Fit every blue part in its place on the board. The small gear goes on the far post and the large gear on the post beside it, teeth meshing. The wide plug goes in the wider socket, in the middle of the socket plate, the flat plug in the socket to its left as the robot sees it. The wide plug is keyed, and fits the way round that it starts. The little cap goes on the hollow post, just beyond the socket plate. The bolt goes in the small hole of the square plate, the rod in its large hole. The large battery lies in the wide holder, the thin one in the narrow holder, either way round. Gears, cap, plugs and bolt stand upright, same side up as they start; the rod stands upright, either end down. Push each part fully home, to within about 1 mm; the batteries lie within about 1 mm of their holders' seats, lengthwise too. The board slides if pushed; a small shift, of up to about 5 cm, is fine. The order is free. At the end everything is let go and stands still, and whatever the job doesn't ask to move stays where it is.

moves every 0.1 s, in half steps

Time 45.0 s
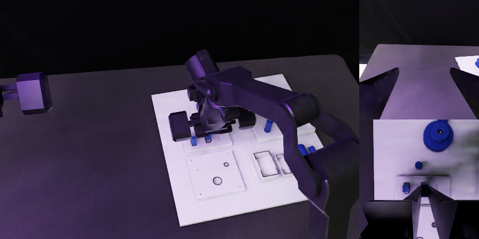C551 R515674381493595531598500521009 L422614360491562578599500512087

R500506498
R500508500
R500506500
R500506500
R500510498
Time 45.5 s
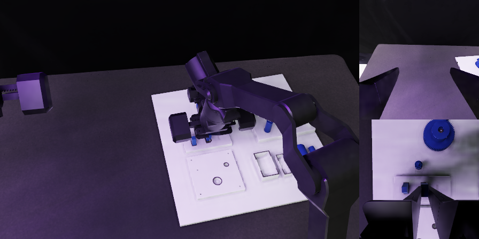C551 R515675381493595531598500521009 L422614360491562578599500512087

R500510500
R500510500
R500508500
R500510500
R500506500
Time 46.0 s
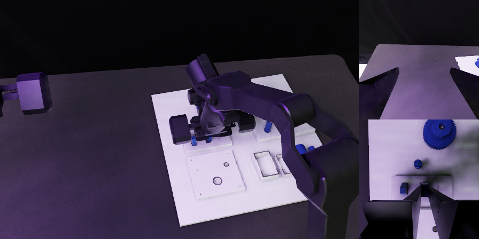C551 R515677381493595531598500521009 L422614360491562578599500512087

R500508498
R500508500
R500508500
R500504500
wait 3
R500502500500502500519
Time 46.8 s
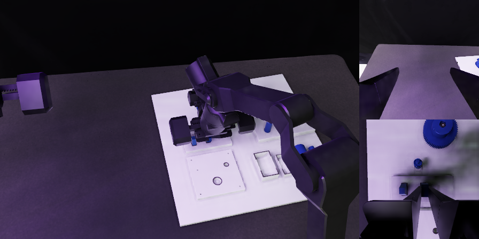C551 R516677381493595531598500521009 L422614360491562578599500512087

R500502500500502500519
R498502500500500500517
hold
hold
hold
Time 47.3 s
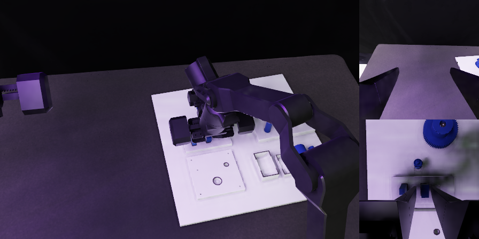C551 R515678381493595531598500520025 L422614360491562578599500512087

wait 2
R502488500
R502474500
R500472498
R502472500
R506472501
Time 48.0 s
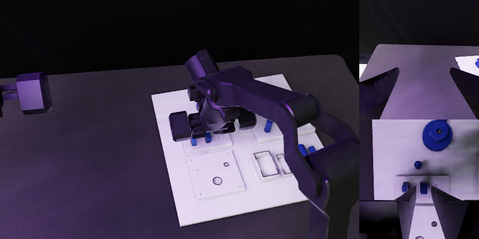C551 R516673381493595531598500520025 L422614360491562578599500512087

R508470501
R508470501
R504480501
R508482501500500500511
R514480504500500500511
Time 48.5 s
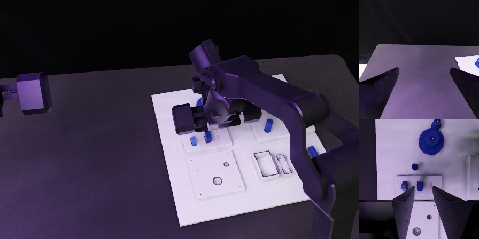C551 R518667381494595531598500520034 L422614360491562578599500512087

R516476502500500500506
R508484501
R502494500
hold
hold
R519500507498502500500
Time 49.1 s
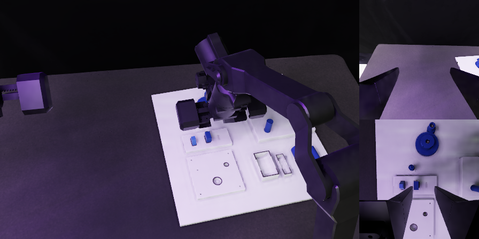C551 R520664382494595531598500520037 L422614360491562578599500512087

R568502519490508497500
R623504527482516496500
R656506524476520497500
R648502512478518499500
R601500502486512500500
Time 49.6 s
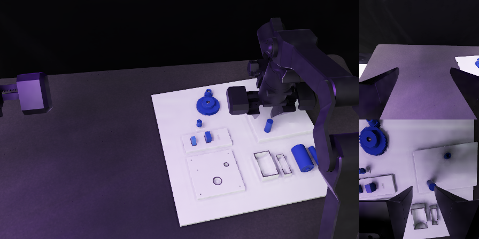C551 R550665386499599516600500506037 L422614360491562578599500512087

R540500500494504499500
R506500501
hold
hold
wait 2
R500510500
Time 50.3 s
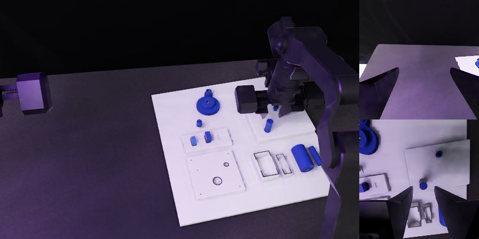C551 R553665386499599515600500506037 L422614360491563578599500512087

R498522502500500502500
R498528502
R500530502
R500518500
R502516500
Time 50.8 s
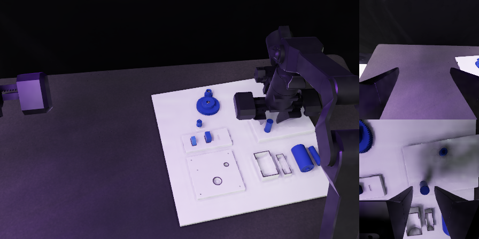C551 R553671386498599515600501506037 L422614360491563578599500512087

R500518502
R500516500
R500512500
R502514500
R500512502
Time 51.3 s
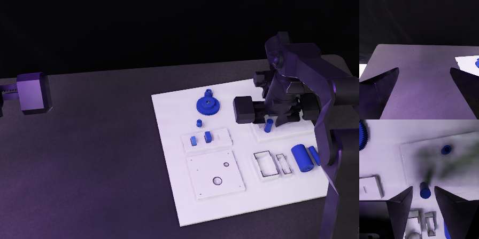C551 R553675386498599515600501506037 L422614360491563578599500512087

R500508502
R500504500500500500464
R502502500500500500464
R500502500500500502479
R500500500500500500488
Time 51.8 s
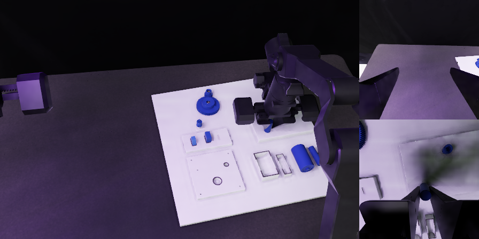C551 R553675386498599515600501506013 L422614360491563578599500512087

R500500500500500500488
R500500500500500500488
R500488500
R500476500
R500474500
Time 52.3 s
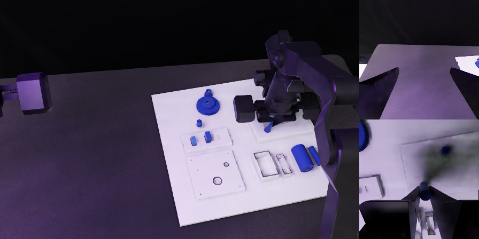C551 R553673386498599514600501506013 L422614360491563578599500512087

R499474496
R495474493
R493474491
R495484495
R500494498
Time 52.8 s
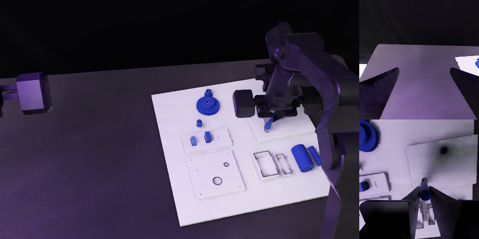C551 R552668385498599515600501506013 L422614360491563578599500512087

hold
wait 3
R479502489500494498490
R431504458500478498490
R379508415500460500490
R358516375500450502490
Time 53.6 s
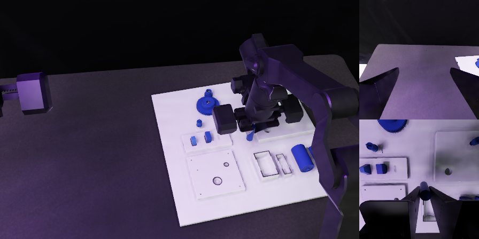C551 R536668374496599514597501524013 L422614360491563578599500512087

R370522357500448502490
R405522368500454500490
R446518410500470500490
R481508463500486500490
R497502494
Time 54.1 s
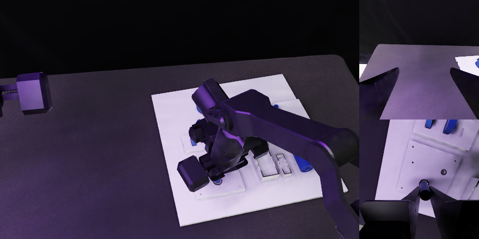C551 R519672351492599513587501549013 L422614360491563578599500512087

hold
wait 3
R500502500
R500506500
R500508500
R500508500
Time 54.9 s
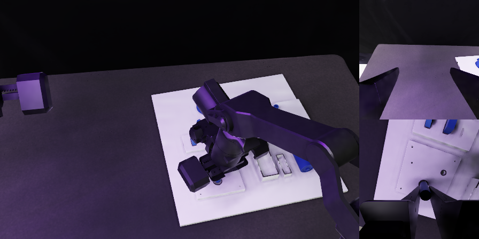C551 R519672352491599513587501549013 L422614360491563578599500512087

R500508500
R500510498
R500510498
R500510498
R500510500
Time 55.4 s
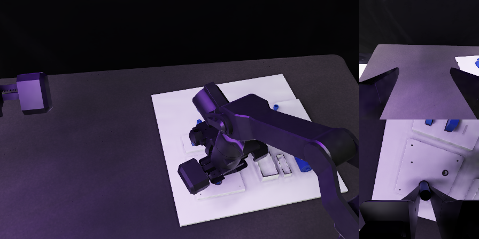C551 R519674352491599513587501550013 L422614360491563578599500512087

R500510500
R500510500
R500504500
hold
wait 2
R500502500498500500519
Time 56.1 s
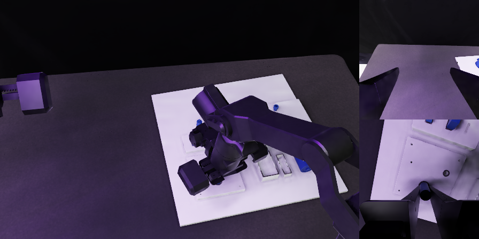C551 R519676352491599513587501549013 L422614360491563578599500512087

R500502500498500500519
R500502498500500500518
hold
hold
hold
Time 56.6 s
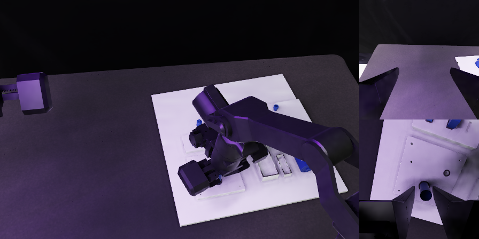C551 R519676351491599512587501549030 L422614360491563578599500512087

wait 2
R500488502
R500478500
R500470500
R500470498
R500472498
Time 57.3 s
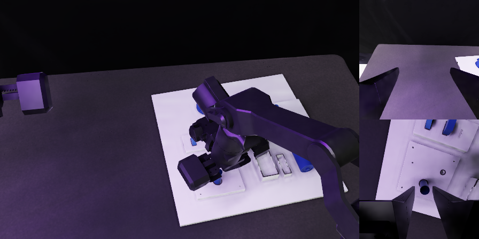C551 R519670352491599512587501549030 L422614360491563578599500512087

R502472502
R505472505
R503482505
R502492500
R500498500
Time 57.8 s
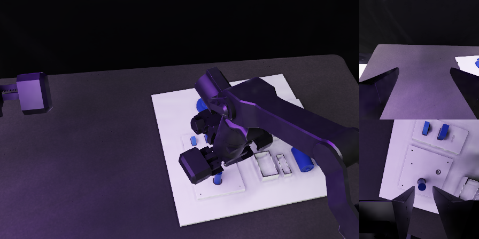C551 R520666352491599513587501549030 L422614360491563578599500512087

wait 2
R501500508500502500500
R508496529500508500500
R520492561500516500500
R534490590500524500500
R549494610500528500500
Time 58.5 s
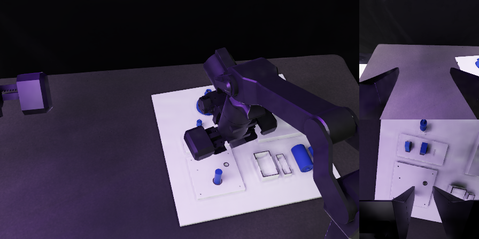C551 R525665366493599513592501539030 L422614360491563578599500512087

R566498620500532500500
R584504623500534498500
R597512616500534498500
R605518605500532500500
R607522587500530500500
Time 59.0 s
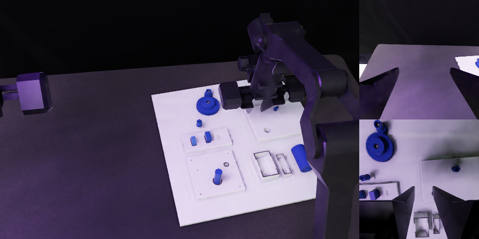C551 R547668394498599515599501511030 L422614360491563578599500512087

R598522568500526500500
R576518549500520500500
R547514529500512500500
R519506511
hold
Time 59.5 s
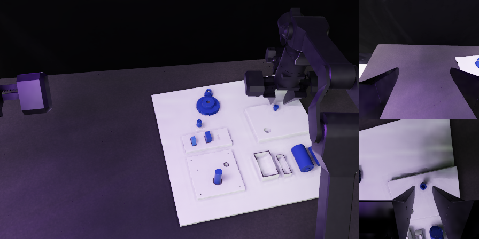C551 R561671403499599515600501499030 L422614360491563578599500512087

hold
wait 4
R500508500
R498512502
R498516500
R500516502
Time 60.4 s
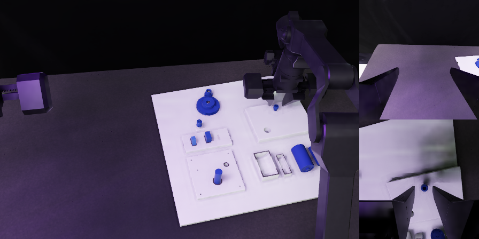C551 R560674403499599515600501499030 L422614360491563578599500512087

R500516500
R500512500
R500510500
R500506500
R500502500500500500470
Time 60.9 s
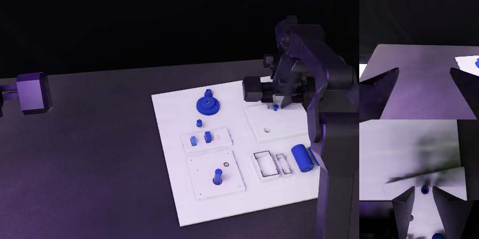C551 R560676403499599515600501499024 L422614360491563578599500512087

R500502500500500500470
R500500502500500498484
R500500500500500500492
R500500500500500500492
R500500498500500500492
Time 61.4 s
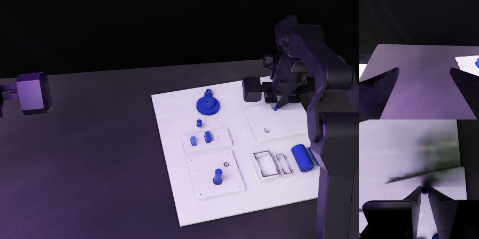C551 R560676403500599515600501499009 L422614360491563578599500512087

R500488500
R500476498
R500482500
R498480498
R497476495
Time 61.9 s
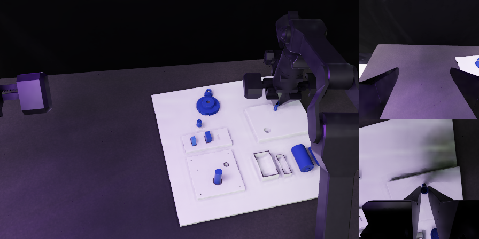C551 R560672402500599515600501499009 L422614360491563578599500512087

R499478496
R498488498
hold
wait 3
R492498497500498500492
R472498484500492500492
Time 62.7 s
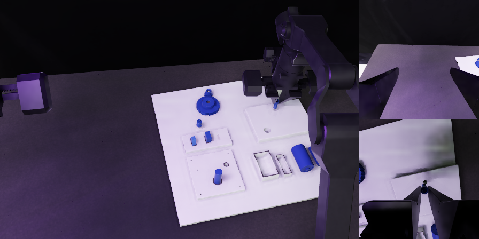C551 R559670401499599515600501500009 L422614360491563578599500512087

R446496466500486500492
R423498447500480500492
R409500429500476502492
R407504414500472502492
R412508403500472500492
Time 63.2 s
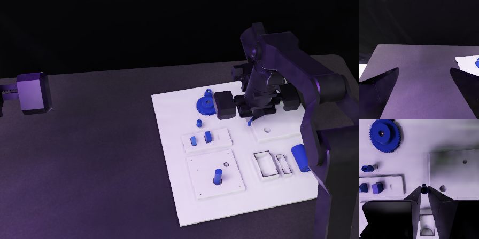C551 R539670385496599514598501519009 L422614360491563578599500512087

R421512396498472500492
R435516398498474500492
R452516411500478502492
R467514429500482502492
R482510457500488500492
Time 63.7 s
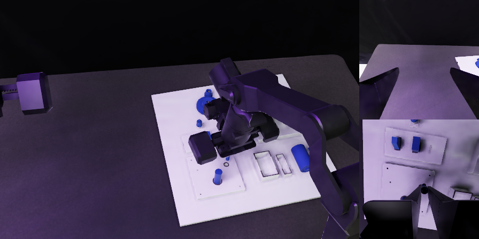C551 R525672363493599513593502537009 L422614360491563578599500512087

R495504481
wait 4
R500502500
R502502502
R502506502
R500508500
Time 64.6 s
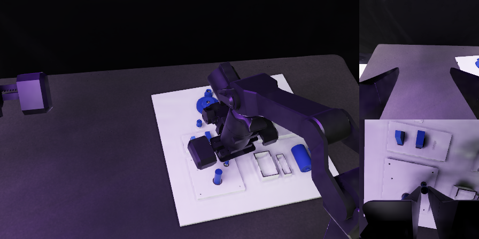C551 R525673362493599513592502539009 L422614360491563578599500512087

R500508500
R500508500
R500508500
R500508500
R500510500
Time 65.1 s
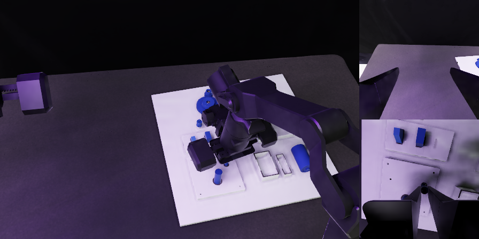C551 R525675362493599513592502539009 L422614360491563578599500512087

R500510500
R500510500
R500510500
R500510500
R500508500
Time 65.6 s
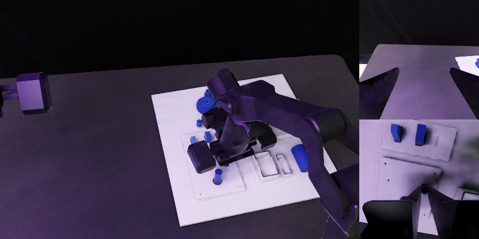C551 R525677362493599513592502539009 L422614360491563578599500512087

hold
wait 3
R500502500500500500519
R500502500500500500519
R500502500500500500518
hold
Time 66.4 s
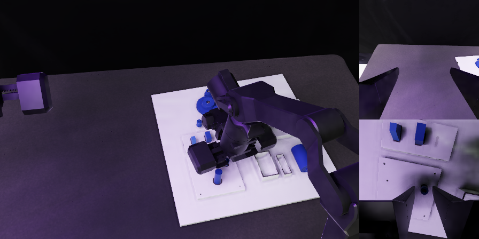C551 R525677362493599513592502539029 L422614360491563578599500512087

hold
hold
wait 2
R500488498
R500478500
R502470500
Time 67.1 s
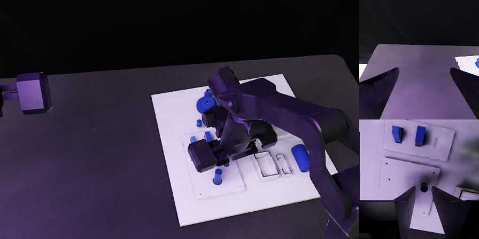C551 R525675362493599513592502539027 L422614360491563577599500512087

R504470501
R506472501
R510474501500500500518
R514474500500502500518
R510484501500502500509
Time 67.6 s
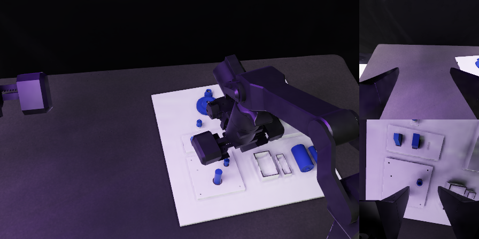C551 R528668362493599513592501538047 L422614360491563577599500512087

R502494500
hold
hold
R511500506
R542500514500504500500
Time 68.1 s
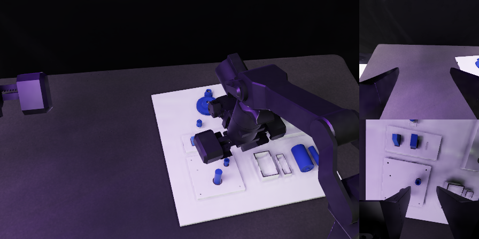C551 R528668362493599513593501538044 L422614360491563577599500512087

R582502521498512498500
R612504520497516495500
R631506514495518495500
R637506505494516497500
R626504495494516497500
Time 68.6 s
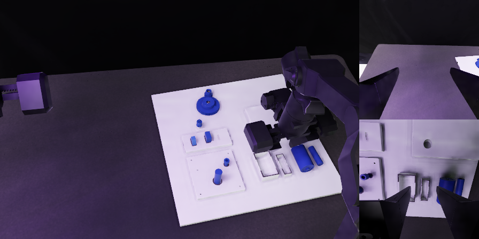C551 R559669366497600509597500525044 L422614360491563577599500512087

R600502490496514497500
R562500492498508500500
R525500495
R504500499
hold
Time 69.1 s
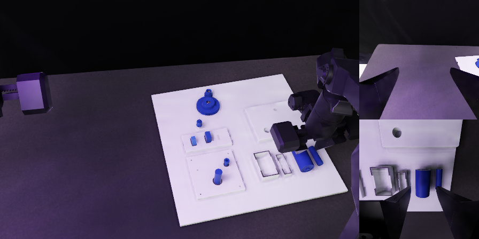C551 R570669365498600508598500520044 L422614360491563577599500512087

hold
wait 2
R500508500
R500518498
R500524500
R500524500
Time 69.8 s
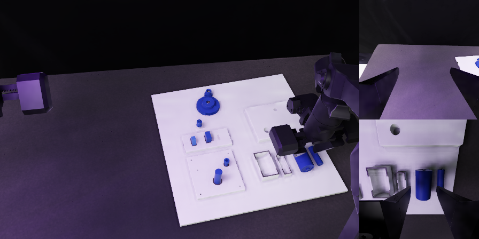C551 R570673365498600508598500520044 L422614360491563577599500512087

R500520500
R500518500
R500512502
R500508500
R500504500500500500460
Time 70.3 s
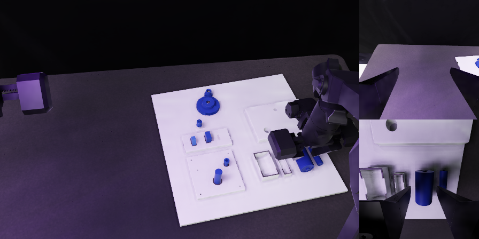C551 R570676364498600508598500520037 L422614360491563577599500512087

R500502500500500500460
R500500500500500500470
R500500500500500500474
R500500502500500500474
R500500500500500500474
R500488500
R498478500
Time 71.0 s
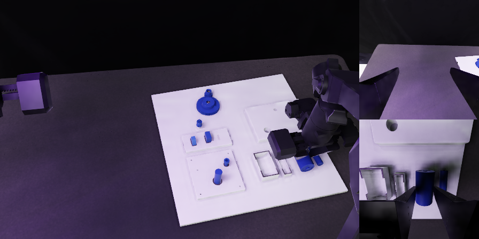C551 R570675364498600508598500520027 L422614360491563577599500512087

R494470499
R490470499
R488472498
R494482499
R492482499
